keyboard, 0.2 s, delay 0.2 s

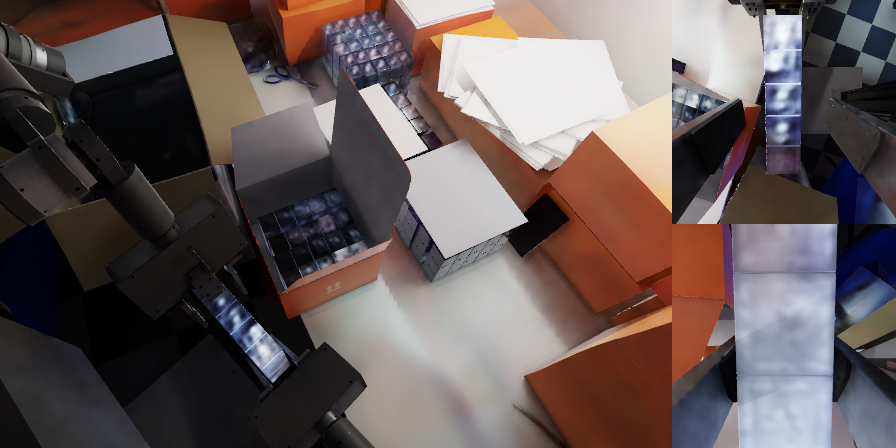R -117 730 139, -65 38 66, -71 -1 -70, 43. L -177 633 198, 23 94 -24, -71 0 -70, 66. Camera 958, 0 89 46, 100 0 0

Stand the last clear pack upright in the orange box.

R> x43 L> a1 f26 w2 x13
